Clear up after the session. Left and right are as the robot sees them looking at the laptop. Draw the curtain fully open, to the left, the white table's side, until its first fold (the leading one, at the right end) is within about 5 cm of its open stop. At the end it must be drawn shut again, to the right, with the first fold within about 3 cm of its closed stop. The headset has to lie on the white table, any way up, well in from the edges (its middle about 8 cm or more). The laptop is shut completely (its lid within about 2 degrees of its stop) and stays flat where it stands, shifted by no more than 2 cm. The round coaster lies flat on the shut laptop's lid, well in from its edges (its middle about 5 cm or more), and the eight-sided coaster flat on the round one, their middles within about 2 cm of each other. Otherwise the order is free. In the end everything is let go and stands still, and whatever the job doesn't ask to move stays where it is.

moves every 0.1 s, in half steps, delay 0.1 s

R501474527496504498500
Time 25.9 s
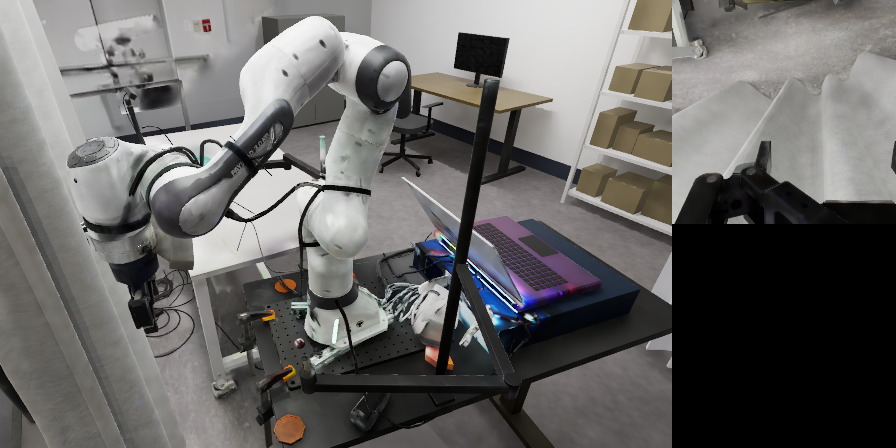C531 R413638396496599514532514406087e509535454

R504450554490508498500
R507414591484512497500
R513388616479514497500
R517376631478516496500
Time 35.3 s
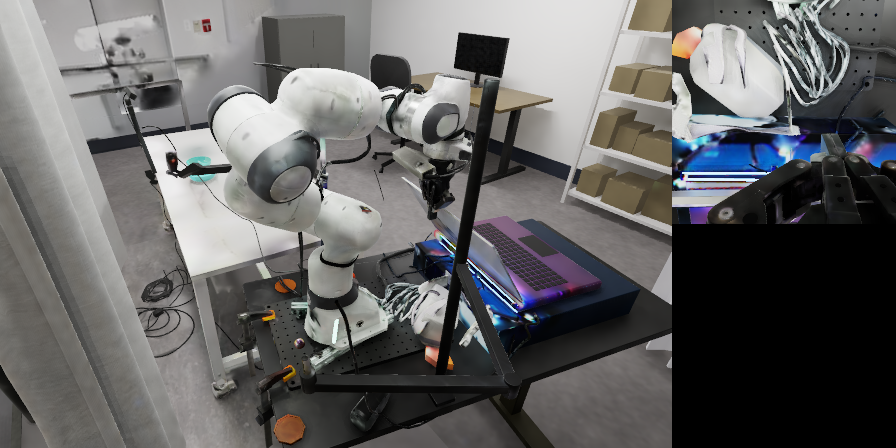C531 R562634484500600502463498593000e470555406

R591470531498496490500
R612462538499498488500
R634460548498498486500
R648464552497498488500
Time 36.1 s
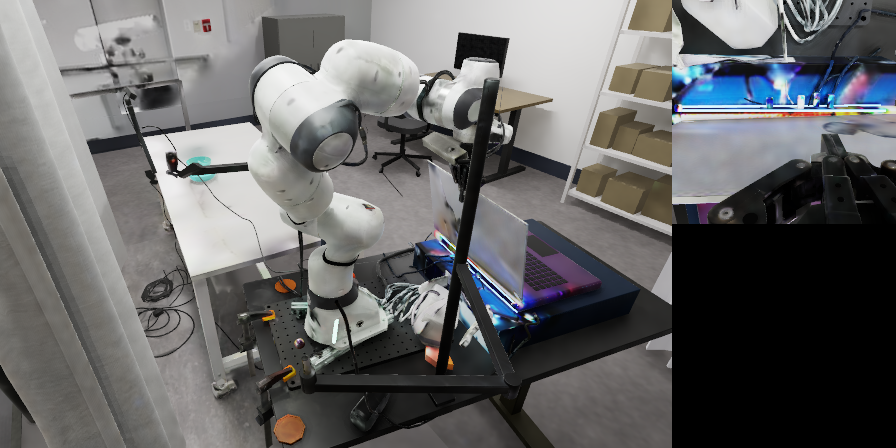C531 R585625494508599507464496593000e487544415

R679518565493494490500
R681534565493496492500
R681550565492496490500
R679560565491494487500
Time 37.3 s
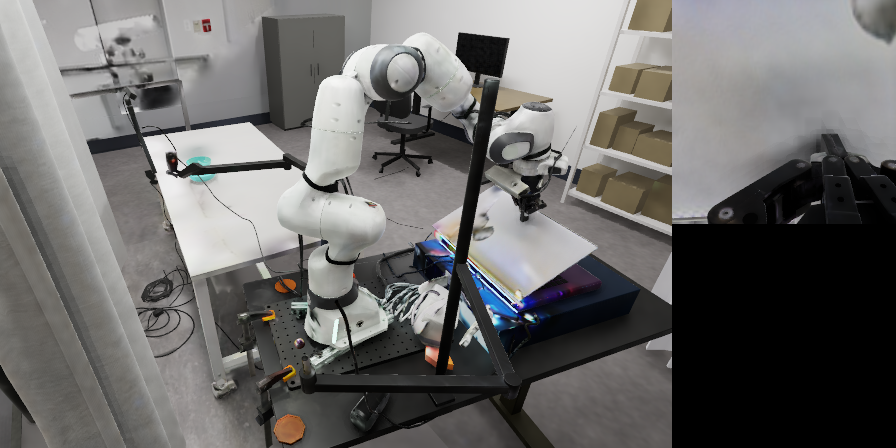C531 R639656516519597511465496594000e522543480

R553588520493490492500
R540562518494490495500
R529538518495490496500
R524524520497490497500
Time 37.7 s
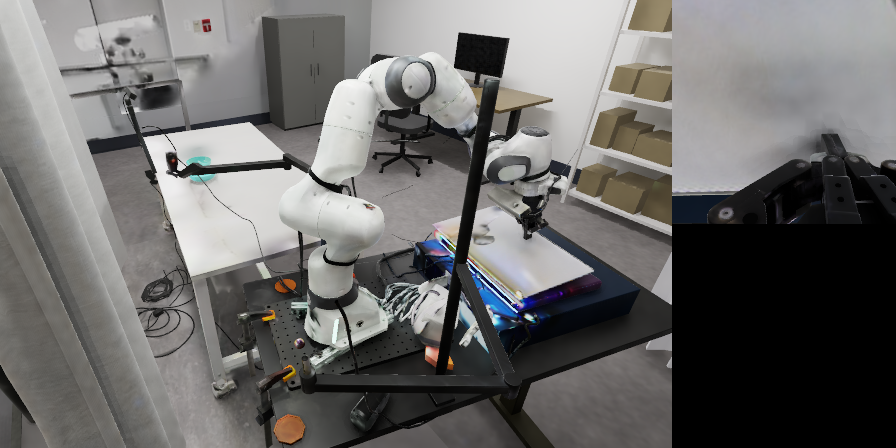C531 R645670516522597509466499594000e530551490

R519516520497490497500
R515512520496490498500
R513508519496490498500
R513506519496490498500
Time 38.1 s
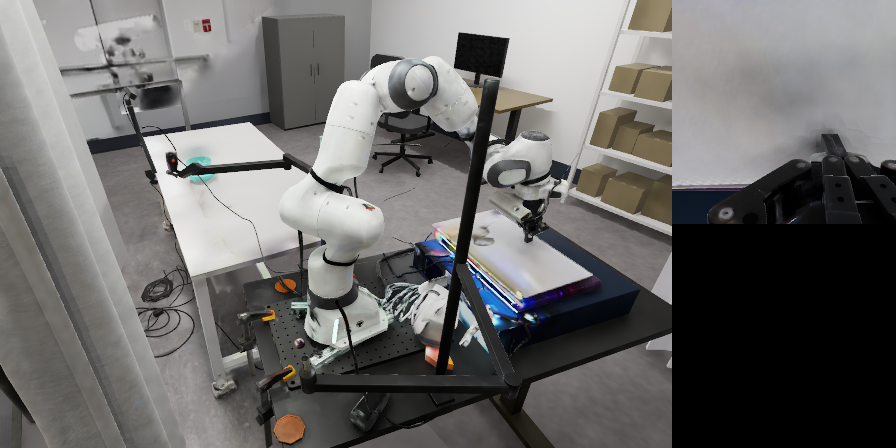C531 R646672516522597509466499594000e531552491

R513504519498490499500
R511504518498490499500
R511502518498490499500
R510502518498492499500
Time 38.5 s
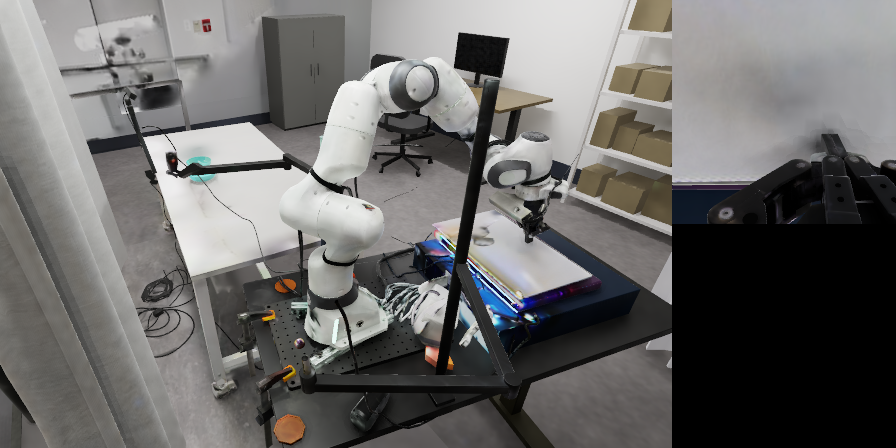C531 R647673517523597509464500593000e532553491

R505502513498494499500
R500502509
R497502503
R496502500
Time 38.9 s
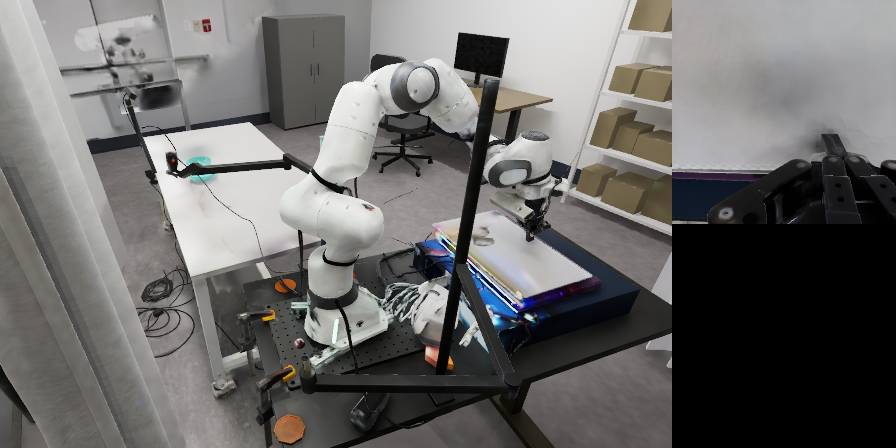C531 R648673519523597509462501592000e532554493

R475472488499500502540
R455444477499500502540
R419422452497500505540
R386406428498502510540
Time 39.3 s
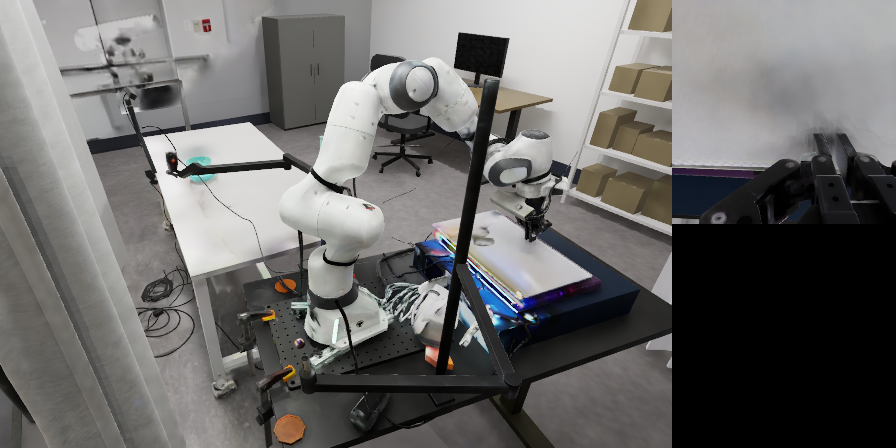C531 R648671518523597507460503592017e531552491

R352420406498504519540
R331444394497504525540
R320468389497502530540
R318482392497502531539
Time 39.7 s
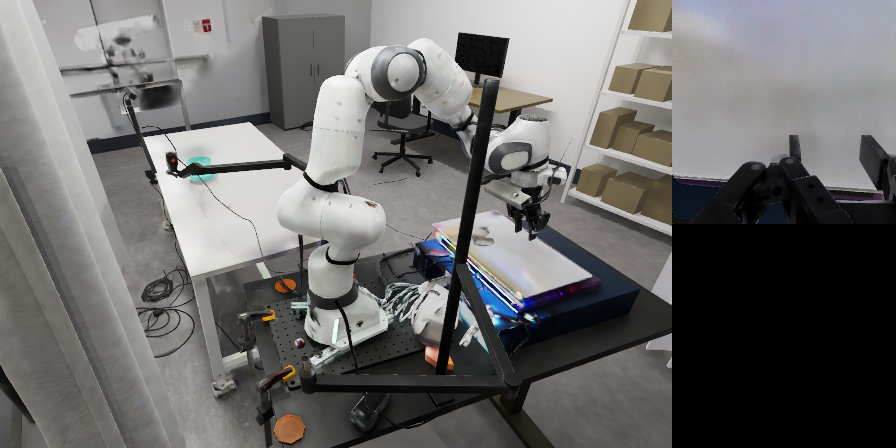C531 R634660504516599500461507592053e521542478

R320488398498502532530
R325488402499502530521
R329488402498502528512
R335488400497502525500
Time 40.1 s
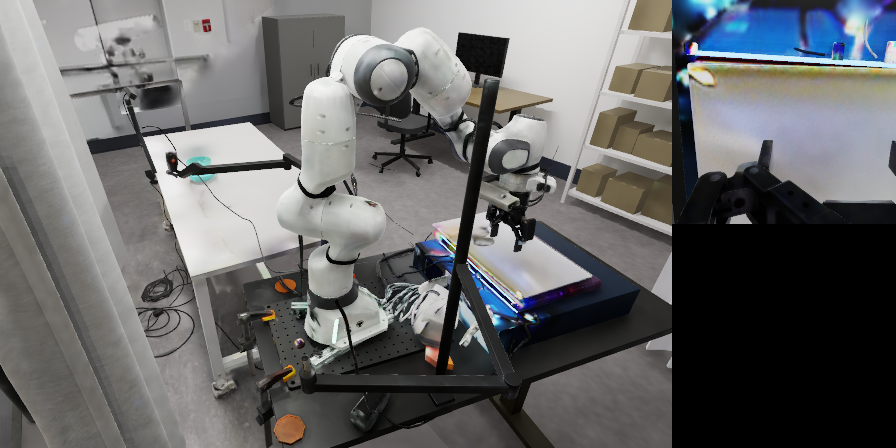C531 R612658486499600493460506591086e513536456

R336488401497502525500
R339490404496502522500
R344508409497502516500
R346528414497500512500
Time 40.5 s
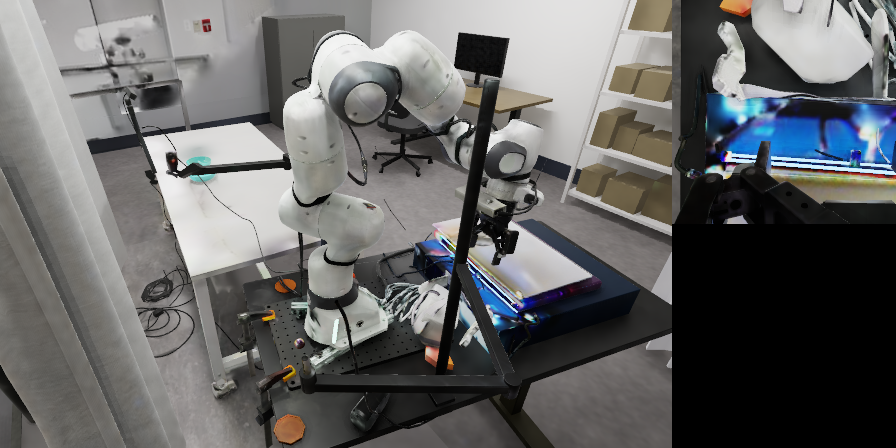C531 R591657469484598488460504591087e504536436

R362544432
R380554449
R408548471
R430538485503502493500e437540422
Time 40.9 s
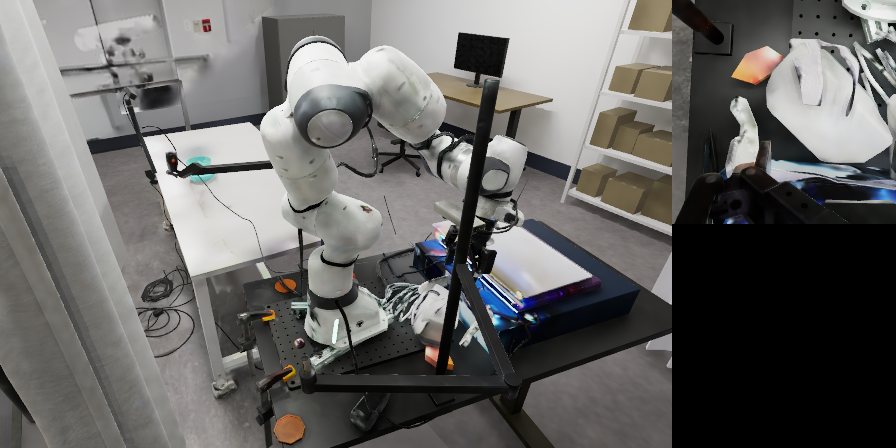C531 R574662456477596486459503591087e493540424

R456526500504502491500e455534435
R474518508504500491500
R484512510503500493500
R487512509503500493500
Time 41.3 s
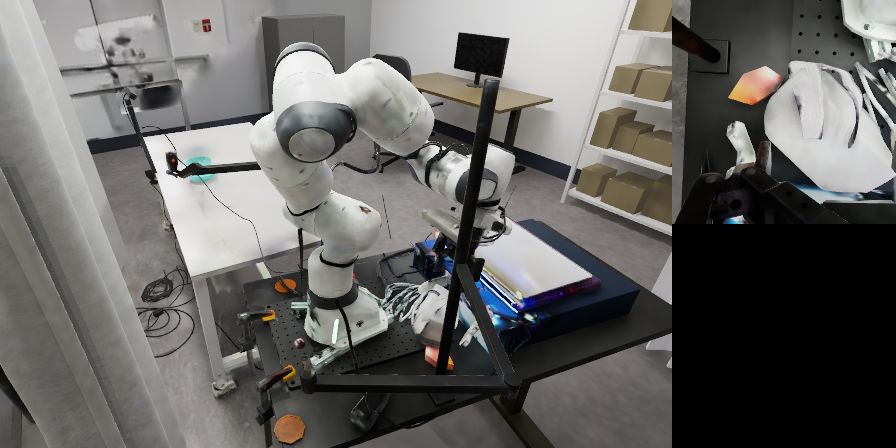C531 R568665454478597487459503591087e488542419

R488512508501502494500
R488512508
R489510510
R495508511
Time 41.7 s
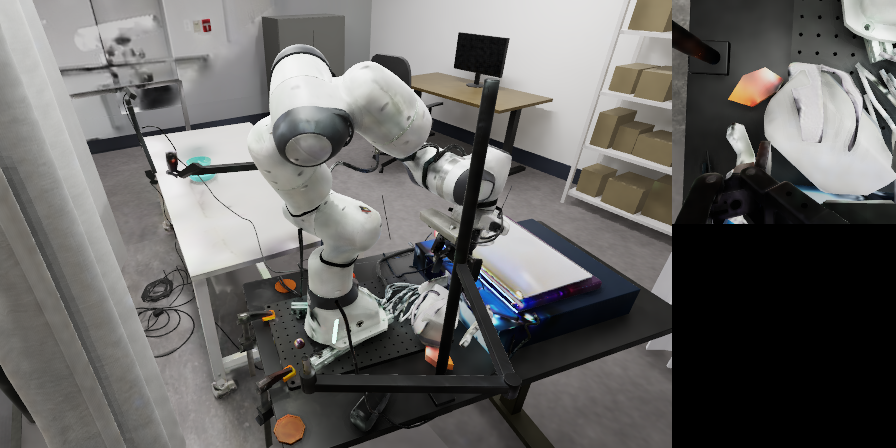C531 R567666454479597486460504591087e486543417

R498504510
R502502505
R503500503
hold
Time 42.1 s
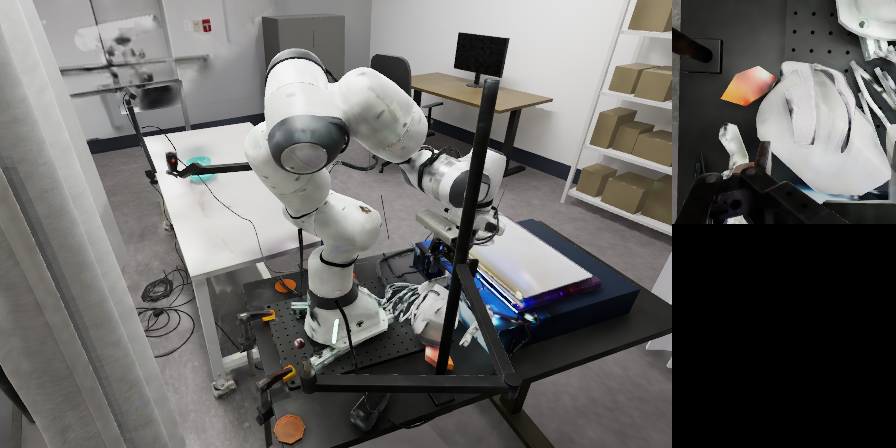C531 R566666455481597488460503592087e485545415

hold
R503500497
R504500495
R504500495
R504500495
R504500495
R504500495
R503500497
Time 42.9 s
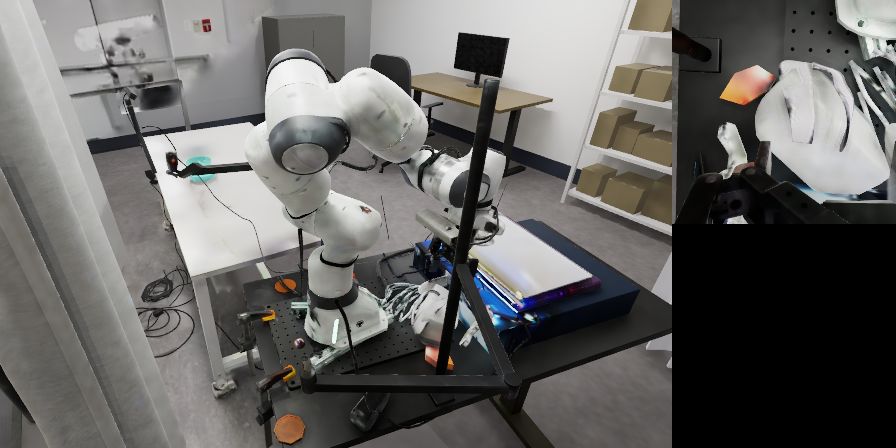C531 R566667455481597488460503592087e485545415

hold
hold
hold
hold
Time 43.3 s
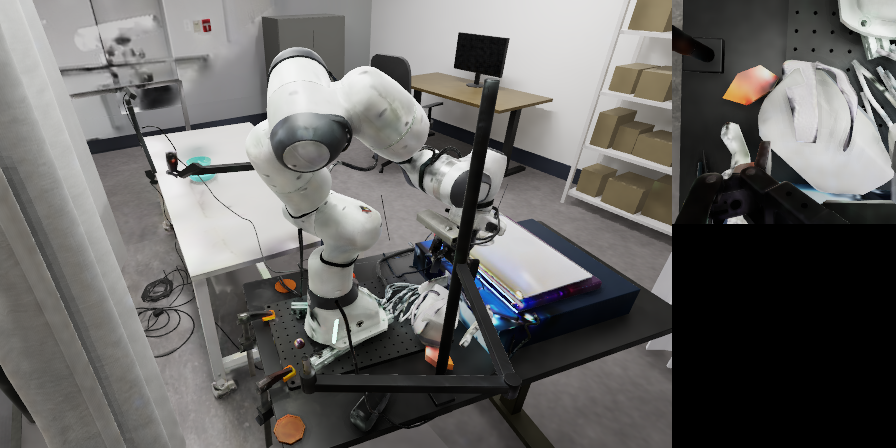C531 R567667455480597487460504592087e486544415

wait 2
R498520499
R496540498503496499500
R492558494
R484568491e537492510
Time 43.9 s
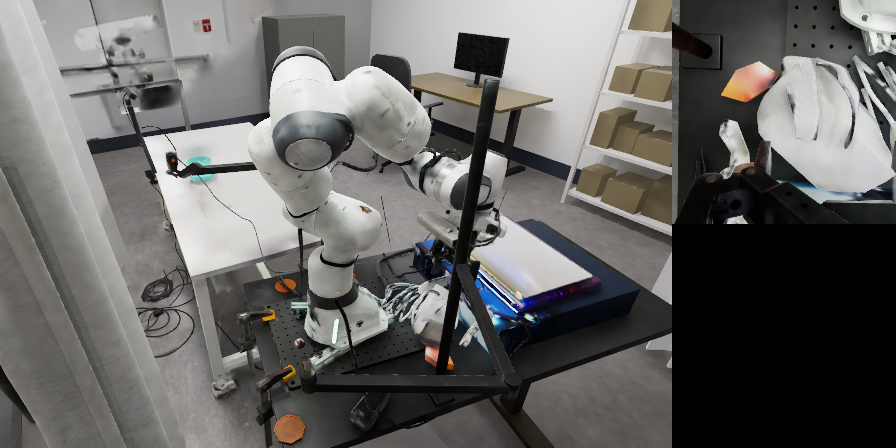C531 R567669455481598488461503592087e487544416

R482562492e534494507
R483554494
R486538498
R487530499
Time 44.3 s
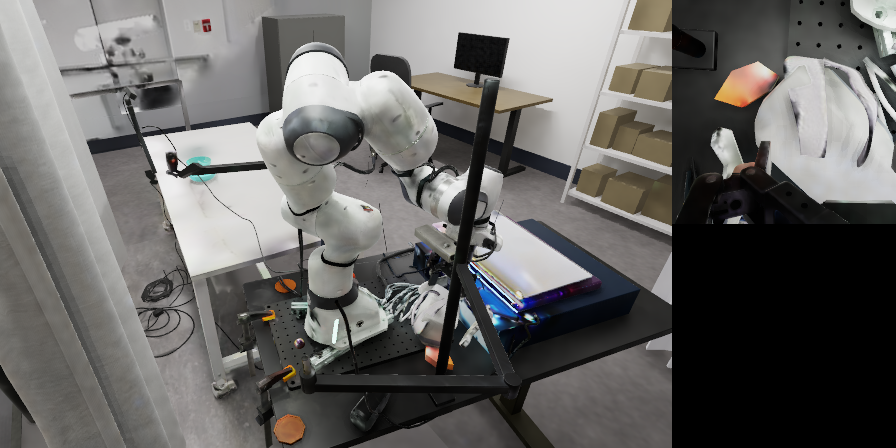C531 R566677454481597488459503591087e492542418

R489520499
R491514500
R490510502
R490508502
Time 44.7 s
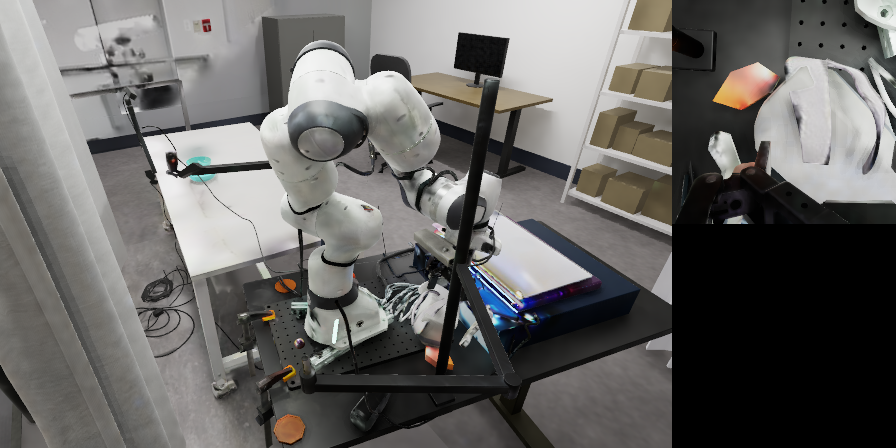C531 R566679453481597488459503591087e494542419

R490508502
R490506502
R492506503
R494504504
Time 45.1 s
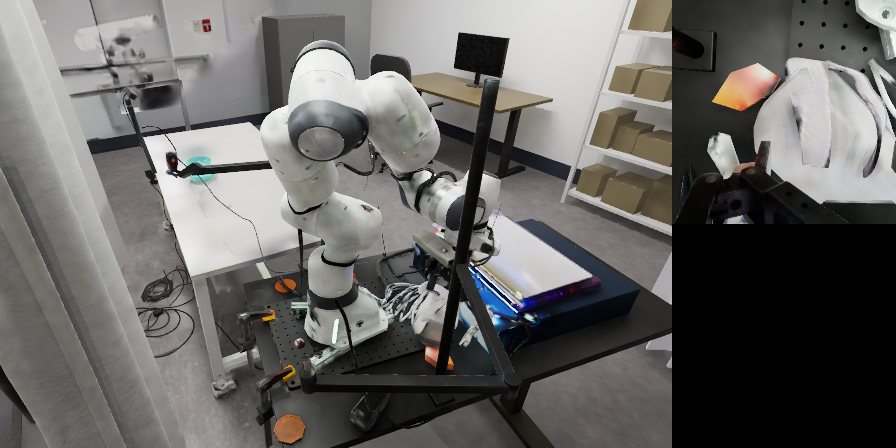C531 R565680453481597488458503591087e494542419

R497502503
hold
hold
hold
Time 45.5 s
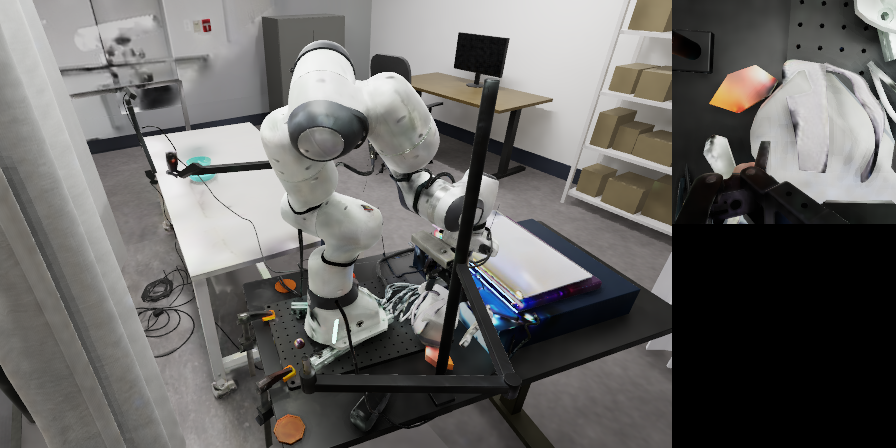C531 R565680453481597488458503591087e494542419

hold
R499498502500500500460
R500498500500500500460
R499498502500500500460
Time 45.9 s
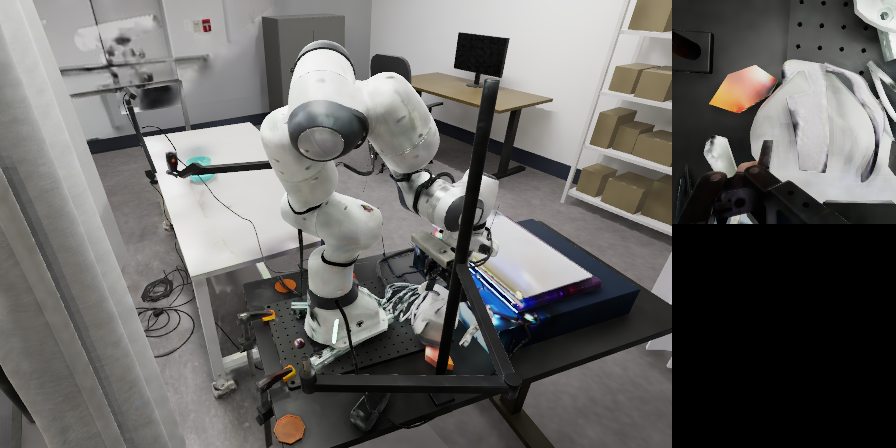C531 R565680453481597488459504591079e494542419

R499498502500500500460
R500498500500500500460
R500498500500500500460
R500498500500500500460
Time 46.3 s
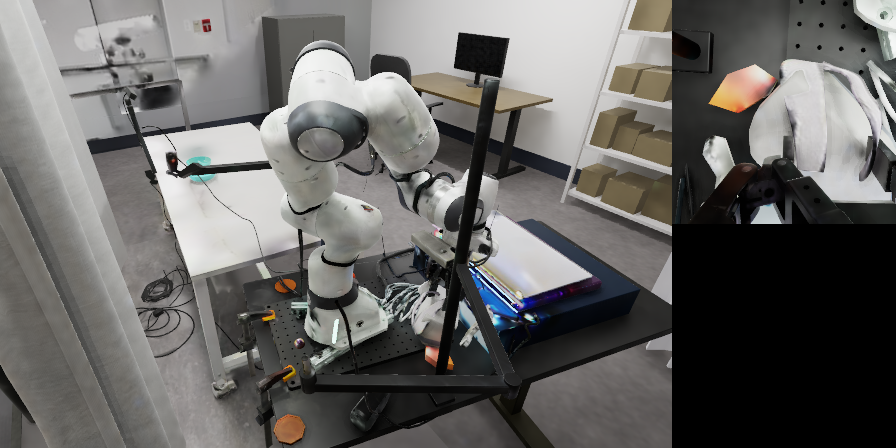C531 R565680454481597488459503591057e494542419

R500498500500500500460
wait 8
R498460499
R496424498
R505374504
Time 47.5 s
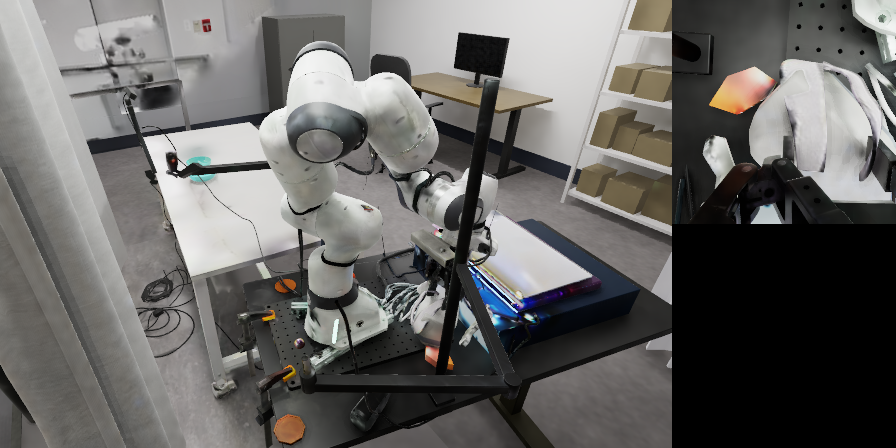C531 R564679454481597487458504591057e492543418

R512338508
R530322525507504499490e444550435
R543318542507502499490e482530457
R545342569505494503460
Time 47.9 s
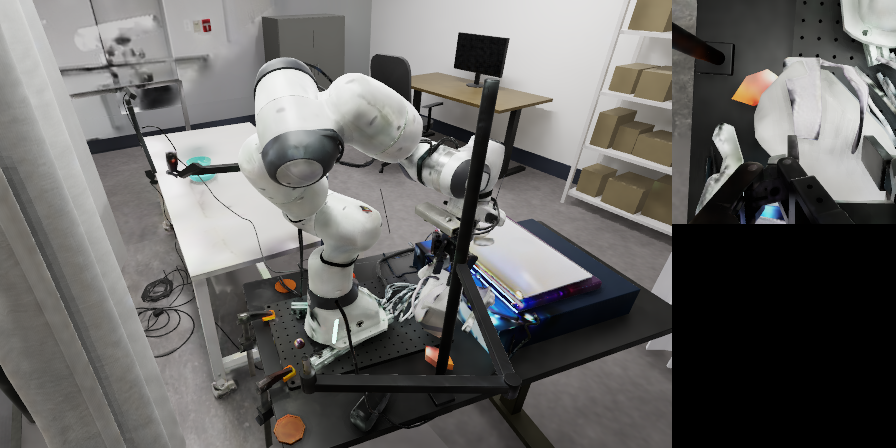C531 R567658454482597486458506591046e482548410

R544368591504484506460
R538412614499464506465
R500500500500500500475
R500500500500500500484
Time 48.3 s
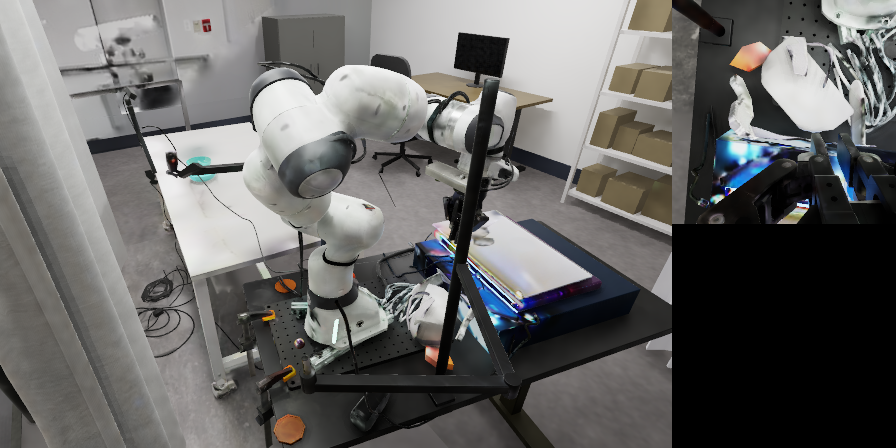C531 R573638465486598489453503588011e484551405

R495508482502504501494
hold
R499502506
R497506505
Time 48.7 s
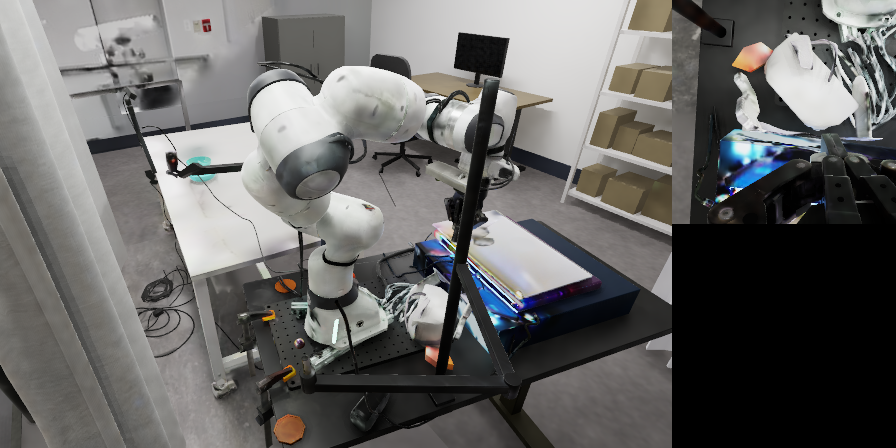C531 R573638463486599490455503589000e483551405

R497508505
R497508505
R500506504
R503504503
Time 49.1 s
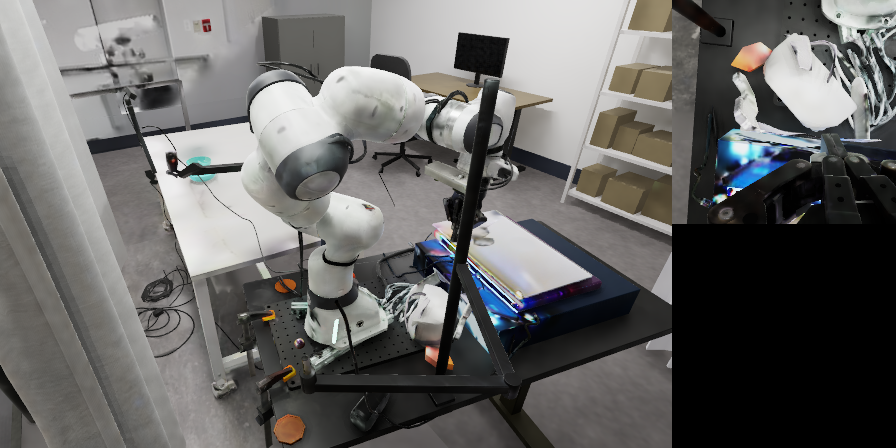C531 R572638464486598489454503589000e483551405

R503504503
R503502503
hold
hold
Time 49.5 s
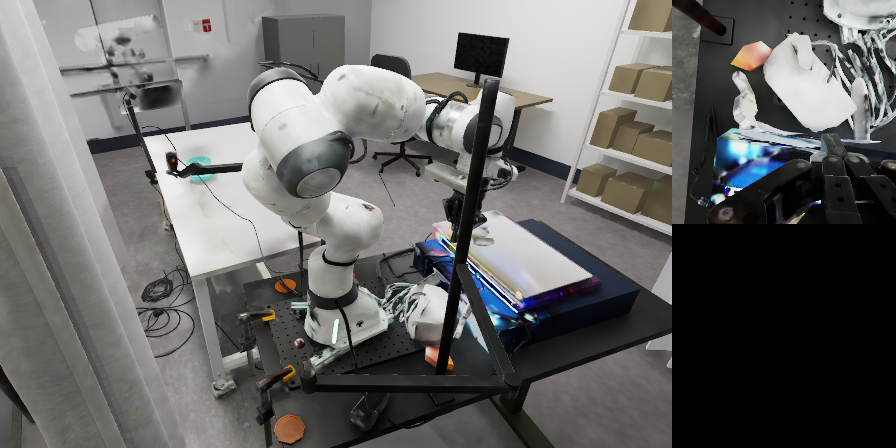C531 R572639464486598489453503588000e483551406

hold
hold
hold
hold
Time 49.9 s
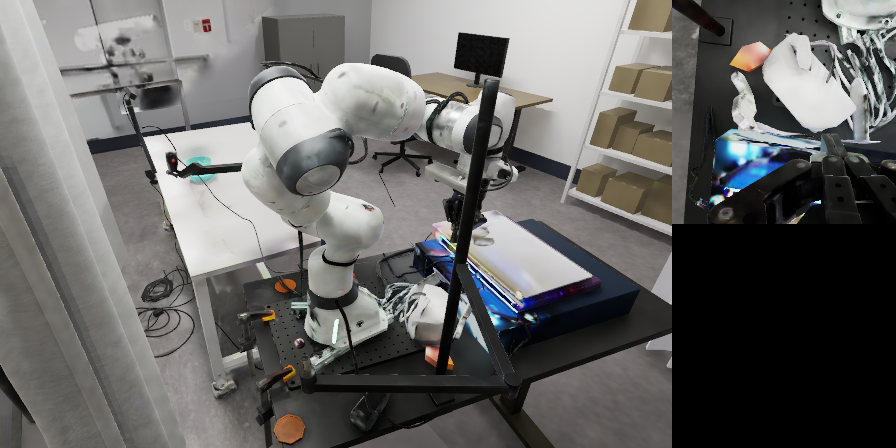C531 R572639464486598489453503588000e483550407

R486514496497498501540
R472532494497494503540
R452556489494488504540
R438574487492486503540
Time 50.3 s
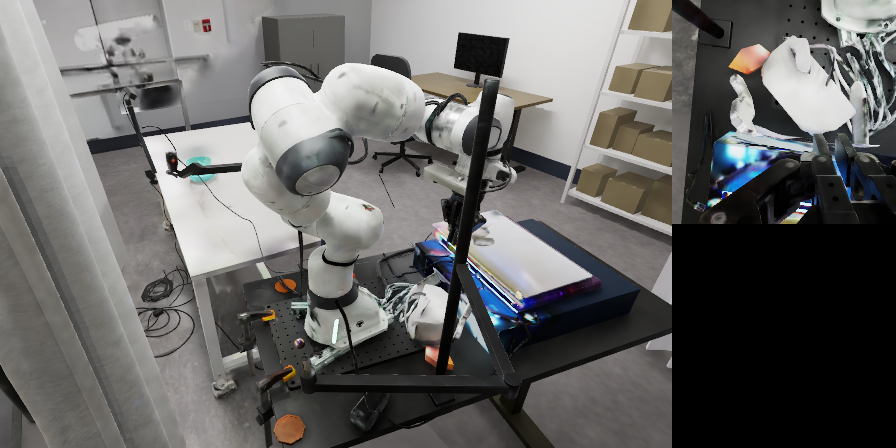C531 R570641464484598488452503588016e483550407

R433586483490482502540
R434592481489482499540
R446596479495486497540
R456600480498490495539
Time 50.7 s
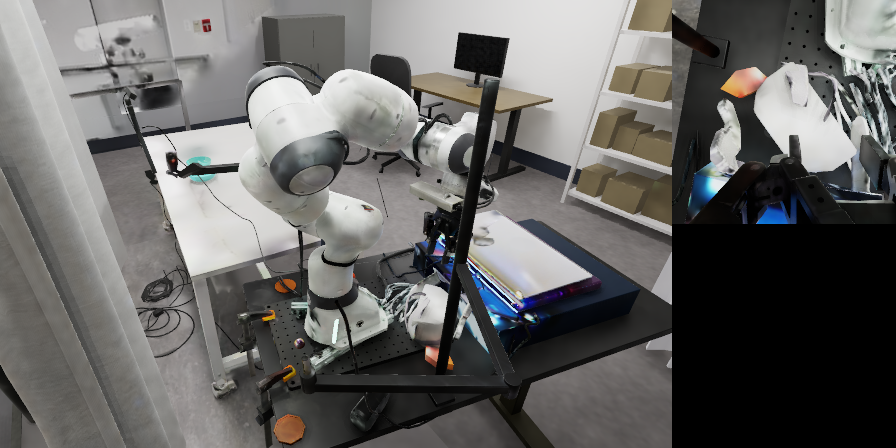C531 R561653462481597482446505584053e482550407

R469592481500494496530
R477582483502496496521e504516478
R485564489502498496512e510514478
R493548492
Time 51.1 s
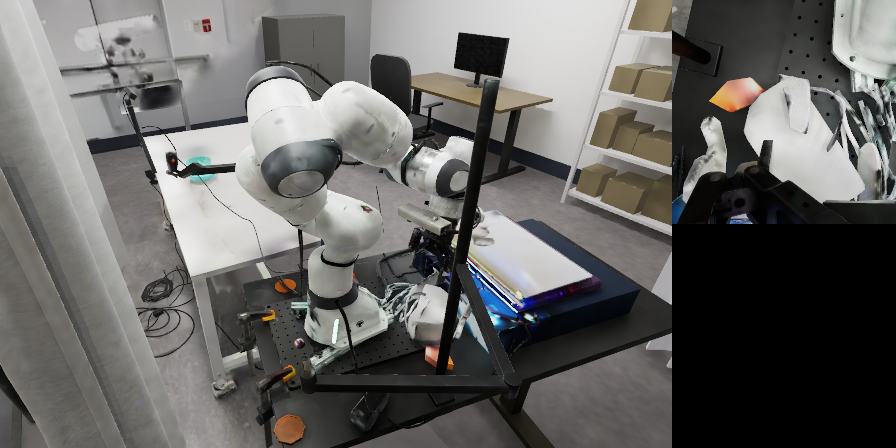C531 R556665459482596481443506582086e480551407

R496530498
R499520502
R501514503
R501512503
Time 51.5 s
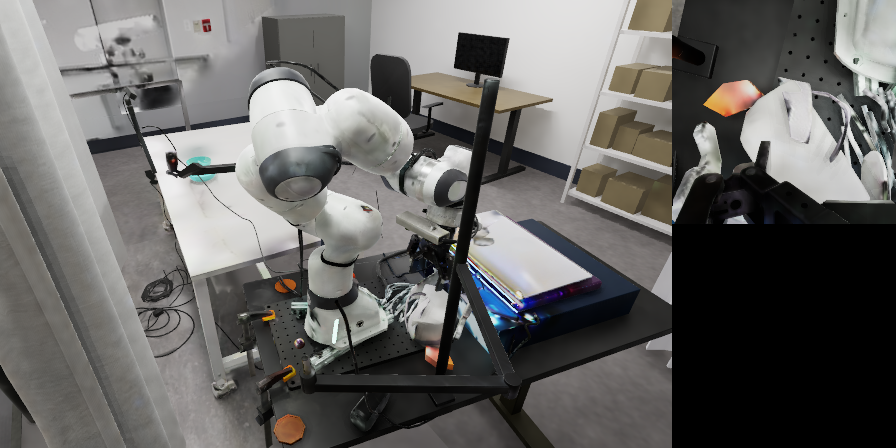C531 R555669458482597482443505582087e481551406

R501512503
R501512503
R500510504
R499506506
